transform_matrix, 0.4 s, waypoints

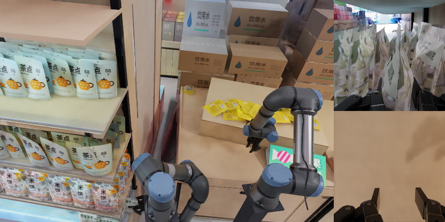R 487 -491 -102, -1 22 -98, 100 5 0, 50. L 249 446 -303, 22 97 -10, 97 -22 -3, 36. Camera -501 368 1165, 76 -14 -64, -14 -99 5
right matrix: -0.052 0.999 -0.011 0.487 0.974 0.053 0.219 -0.491 0.219 0.001 -0.976 -0.102; gripper: 0.050
left matrix: 0.052 0.974 0.218 0.249 0.092 -0.222 0.971 0.446 0.994 -0.031 -0.101 -0.303; gripper: 0.036

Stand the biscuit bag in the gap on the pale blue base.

right matrix: -0.055 0.998 -0.013 0.486 0.975 0.056 0.217 -0.491 0.218 0.000 -0.976 -0.102
left matrix: 0.040 0.972 0.230 0.256 0.102 -0.233 0.967 0.471 0.994 -0.015 -0.109 -0.304; gripper: 0.035
